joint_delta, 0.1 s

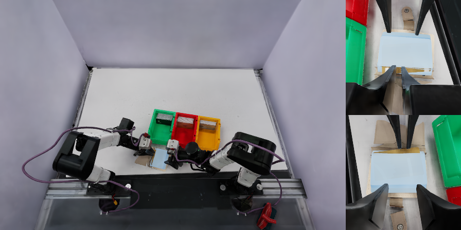R joints 63 97 20 52 -11 -5, 139 38 34, 23 88 -41, 97 -25 0, 43. L joints -17 85 27 -19 63 73, 160 113 41, -17 -88 -44, -98 18 1, 8. Camera -169 17 957, 52 -1 -86, 0 -100 1

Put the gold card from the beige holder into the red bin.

R509504508511503503501 L500502502503495502501
